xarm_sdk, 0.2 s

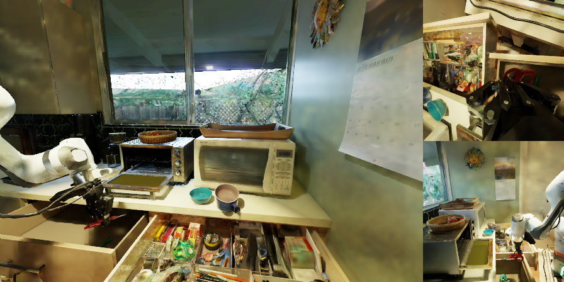R 309 63 257, 5 -38 -92, -39 84 -37, 11. Camera 25 -580 689, 86 48 -19, 49 -87 0
arm.set_servo_cartesian([309.3, 63.2, 256.8, -158.1, -6.0, -157.8])
arm.set_gripper_position(107)

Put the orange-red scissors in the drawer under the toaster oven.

arm.set_servo_cartesian([289.2, 102.5, 258.8, -159.3, -5.1, -159.2])
arm.set_gripper_position(3)
